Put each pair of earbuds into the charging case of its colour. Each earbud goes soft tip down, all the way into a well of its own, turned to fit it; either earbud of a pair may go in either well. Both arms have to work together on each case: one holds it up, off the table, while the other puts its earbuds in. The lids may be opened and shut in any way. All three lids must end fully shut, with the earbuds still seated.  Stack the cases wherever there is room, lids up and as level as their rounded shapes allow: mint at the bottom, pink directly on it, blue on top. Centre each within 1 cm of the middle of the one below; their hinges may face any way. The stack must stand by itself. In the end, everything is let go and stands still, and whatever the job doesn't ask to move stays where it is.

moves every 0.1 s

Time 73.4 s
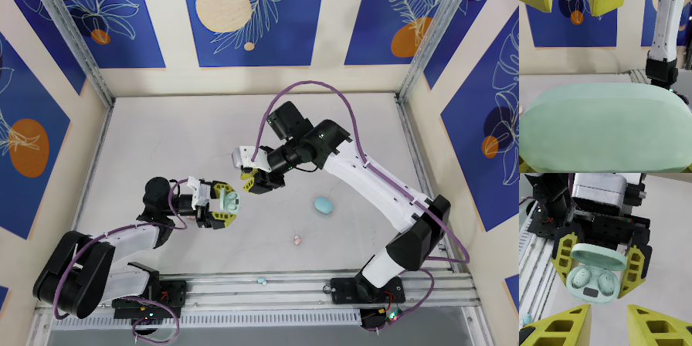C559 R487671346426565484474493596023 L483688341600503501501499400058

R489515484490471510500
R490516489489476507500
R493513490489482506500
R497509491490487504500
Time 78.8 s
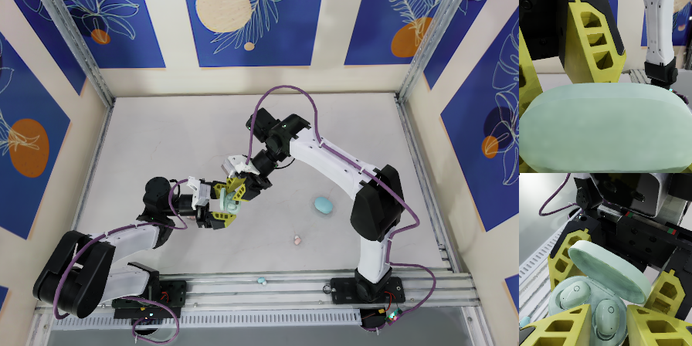C559 R479684344431554452444502583023 L483688341600503501501499400058

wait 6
R500498500500500501495
R500499500500500501495
R500499500500500501494
R500499500500500501494
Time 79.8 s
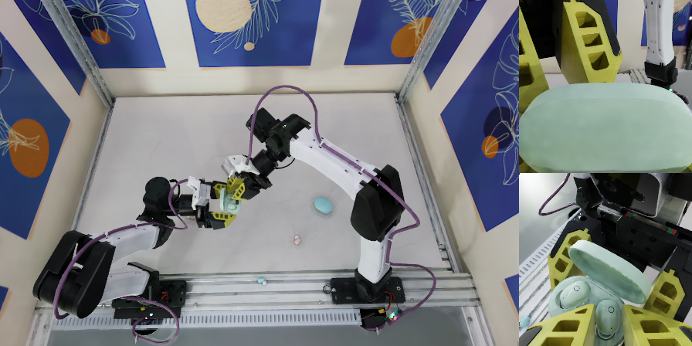C559 R479684344431554452444502583016 L483688342600503502502499400058

R500499499500500501494
R500499499499500500495
R500500500499500500495
R500500500499500500495
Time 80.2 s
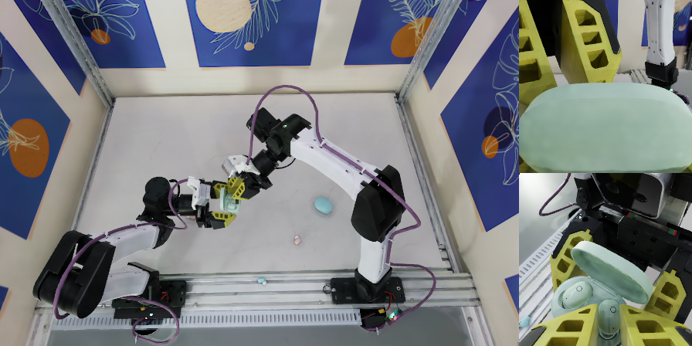C559 R479684344430554452444502583014 L483688342600503502502499400058

R500500500499500500507
hold
hold
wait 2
R499501500500507499500
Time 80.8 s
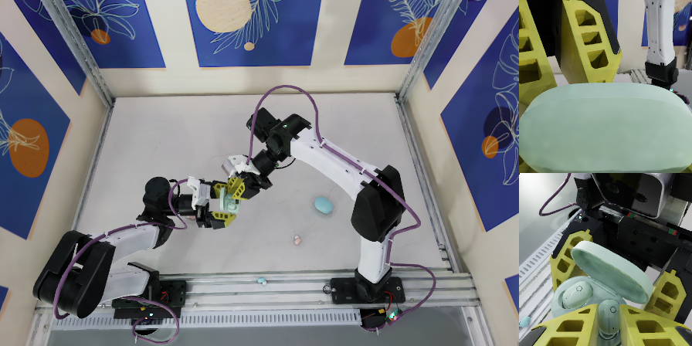C559 R479684344430554453445502583014 L483688342600503502502499400058

R499501500501514497500
R499501501502520496500
R498501502502523494500
R498503504501523493500
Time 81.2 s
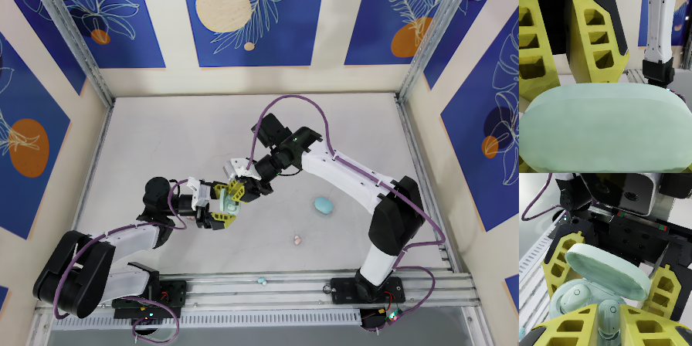C559 R479684343424556466458499591014 L483688341600503500500499400058

R498505505499522493500
R498505505499516494500 L500500502
R499506505498511495500 L500500502
R500506504499507496500 L500500502
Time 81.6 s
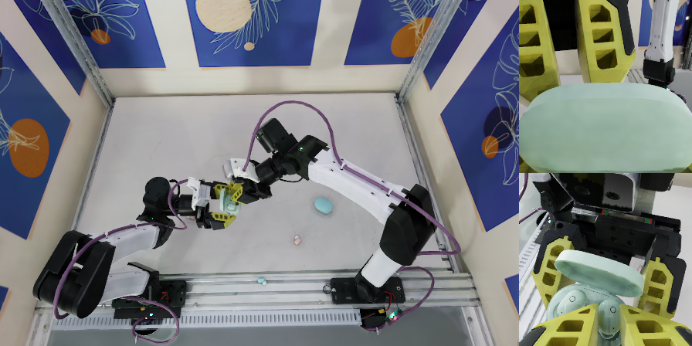C559 R479684344423558475471502596014 L483688341600503500500499400058

R500506503500505497500
R500505502500503498500
R500505501500503498500
R500505500
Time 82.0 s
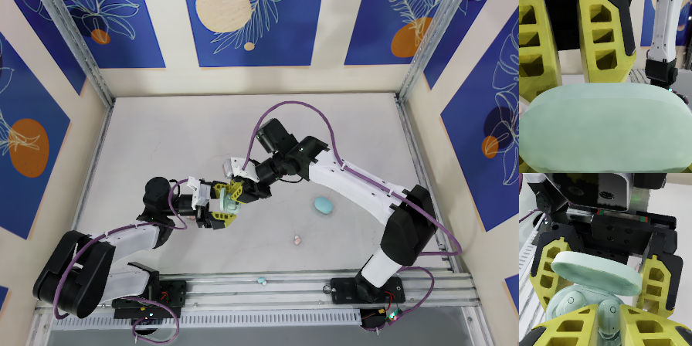C559 R479684344422558477473502596014 L483688341600503501501499400058

R500505500
R500505500
R500504500
R501504500
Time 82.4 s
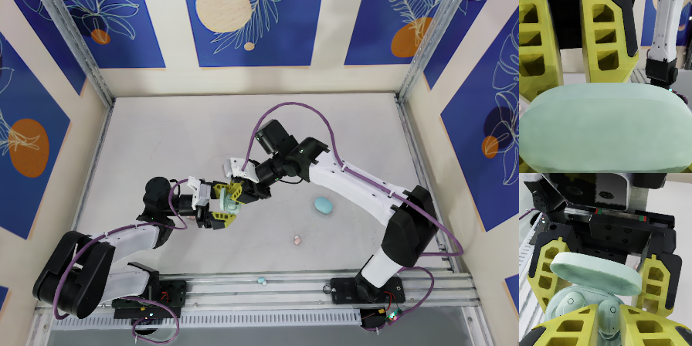C559 R479684344422559478475502597014 L483688341600503501501498400058

R501503500
R500503500
R501503500
R501503500
R501503500
R500503500
R501503499
R500502500
R500503500
R501502500
R500502499
R501502500
R501502500
R500502499
R500502499500499499514
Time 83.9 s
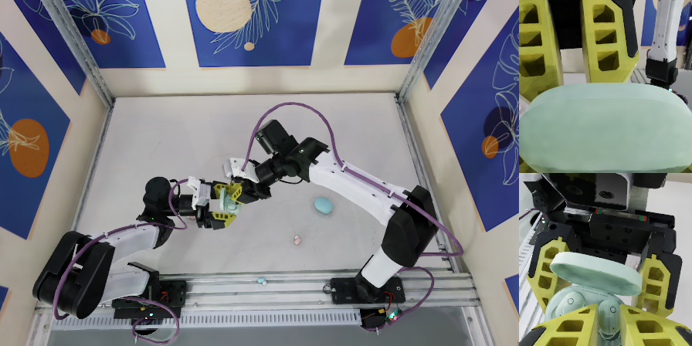C559 R479684344422559478475502597016 L483688341600503502502498400058

R500502500500499499509
hold
hold
hold
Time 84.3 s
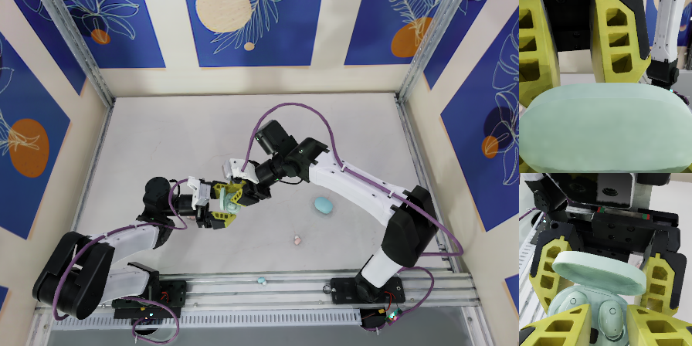C559 R479684344422559478474502597023 L483688342600503502502498400058

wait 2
R501499502
R502497502
R506490505501502499495
R510483507501504499495
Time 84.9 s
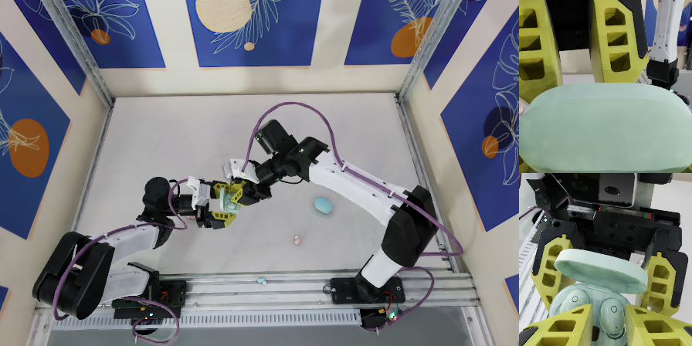C559 R480684344423560478474503596020 L483688342600503502502499400058

R514474510502509497500
R517467513504513496500 L500502500
R515465508506517494500 L500503500
R511462501507520494500 L500505500
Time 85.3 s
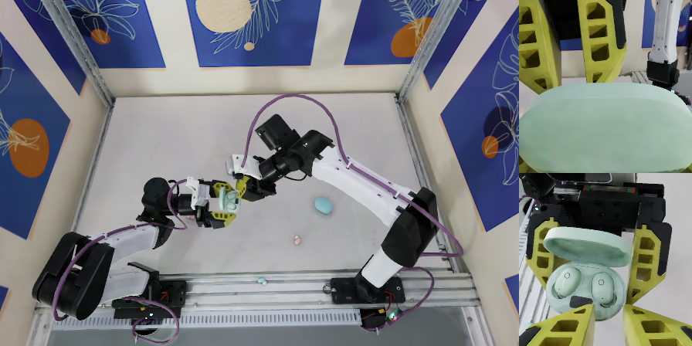C559 R484683346430570485484505599018 L483687341600502502502502400058

R509464495507517496500 L500506501497500501490
R505466492506512499500 L500506501497500501490
R504470495504509500500 L500505500497500501490
R503474497503507501500 L500505500497500501490
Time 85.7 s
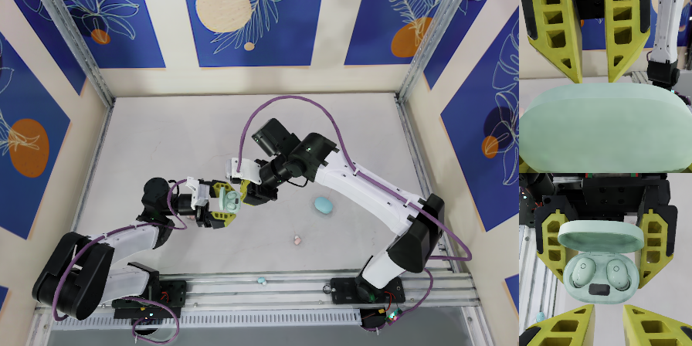C559 R487681343437577493493503600018 L483687341600502502502502400058

R501474496503506502500 L500505500497500501490
R500476495503505502500 L500505500497500501490
R498475496503505504500 L500505500497500501490
R497475499504504506500 L500504500
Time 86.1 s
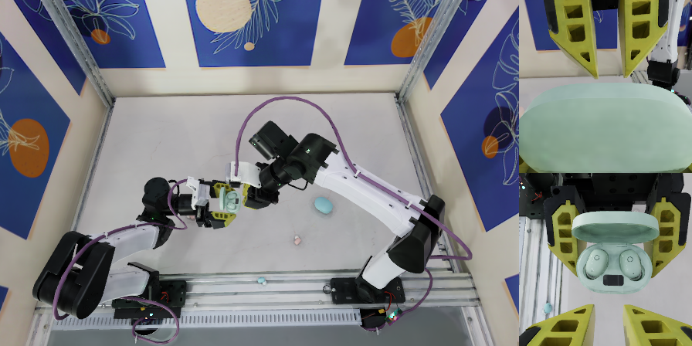C559 R489681340442581494496504600018 L483687342600502502502501400058

R496475502504504507500 L500504500
R495474503504503509500 L500503500
R493473503504502509500 L500503500
R492472503504502510500 L500502499
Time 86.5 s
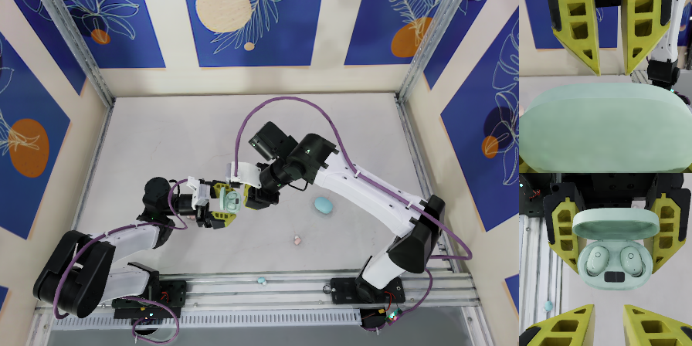C559 R489680340443582495498504600018 L483688342600502502502500400058

R493474502504502509500
R495480501503501508500
R495486501503500506500
R495492502502500504500
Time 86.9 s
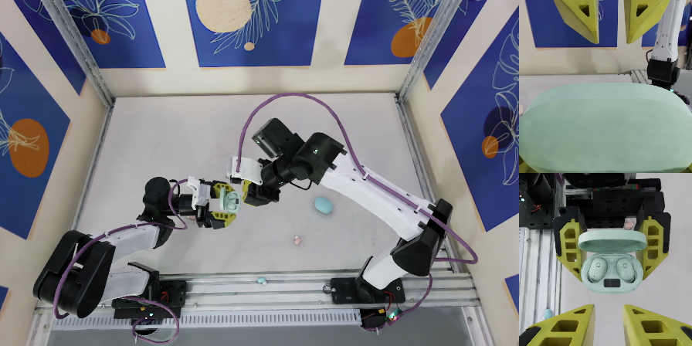C559 R488675341438578499499501600018 L483688342600503502502499400058

R496497502
R497499501
hold
hold
